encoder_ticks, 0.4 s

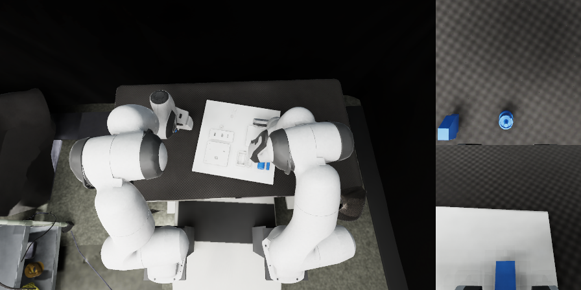R joints 11 41 -6 -137 7 209 52, 554 -236 31, 54 -6 -84, -12 -99 0, 31. L joints 5 26 -5 -132 5 158 52, 518 246 64, -1 -1 -100, -18 -98 1, 32. Camera 48 29 1173, 32 0 -95, 0 -100 0
2168,2511,1978,490,2123,4428,2640,31,2110,2347,1990,544,2101,3842,2636,32

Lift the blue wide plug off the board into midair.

2168,2510,1978,489,2124,4437,2640,32,2110,2347,1990,544,2101,3842,2636,32
